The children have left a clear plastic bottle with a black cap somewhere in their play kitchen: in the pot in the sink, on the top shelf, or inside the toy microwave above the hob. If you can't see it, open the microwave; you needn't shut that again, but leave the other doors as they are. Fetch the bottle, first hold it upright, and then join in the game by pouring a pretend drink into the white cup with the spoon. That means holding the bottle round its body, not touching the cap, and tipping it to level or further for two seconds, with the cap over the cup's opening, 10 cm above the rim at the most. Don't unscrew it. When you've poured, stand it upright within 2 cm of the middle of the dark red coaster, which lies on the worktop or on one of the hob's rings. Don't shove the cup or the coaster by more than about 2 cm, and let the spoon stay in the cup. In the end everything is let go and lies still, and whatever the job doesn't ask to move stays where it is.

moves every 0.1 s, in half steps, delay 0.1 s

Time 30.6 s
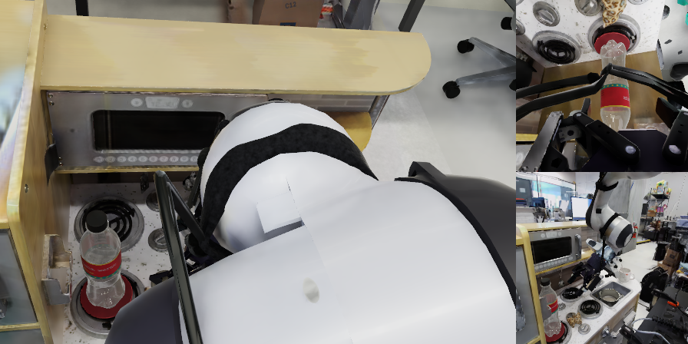C550 R500691360427568509489501401085e526559275

hold
hold
hold
hold
hold
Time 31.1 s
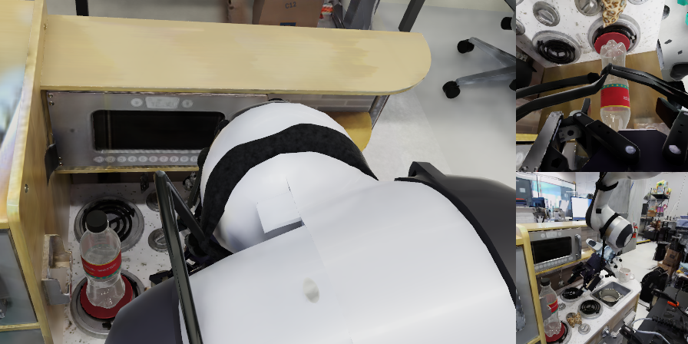C550 R500691360427568509489501401085e526559275

done
